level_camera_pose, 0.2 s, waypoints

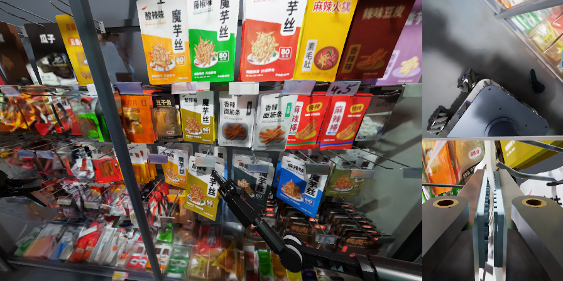R 20 349 467, -63 -42 66, 63 22 74, 2. L -493 306 246, 1 96 29, 77 -19 61, 84. Base. Camera 502, 0 38 93, 100 1 0
R505587367437458566563522574002 L377576311501596529577481561084 B500500500

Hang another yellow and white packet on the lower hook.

R505586367437458566563522574000
